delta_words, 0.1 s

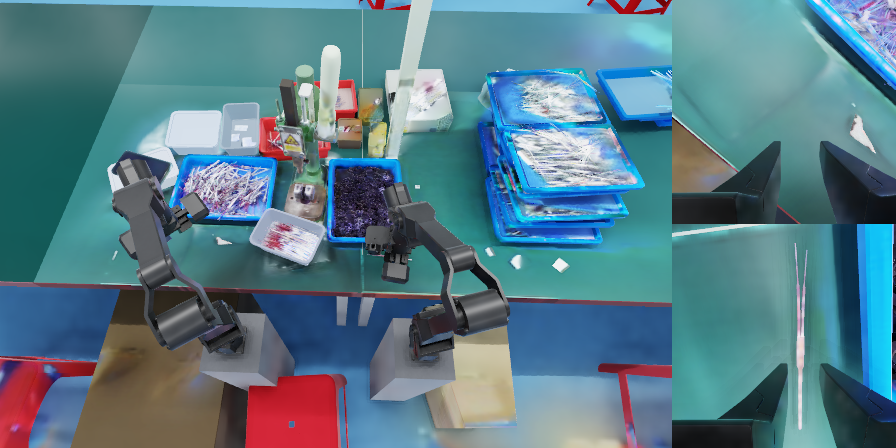R 149 907 401, -5 99 11, 17 -10 98, 17. L -388 802 407, -16 97 20, 77 0 63, 21. Camera 941, 0 88 47, 100 0 0

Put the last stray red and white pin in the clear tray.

R down 5 away 1 tipaway 0 open 1 L right 0
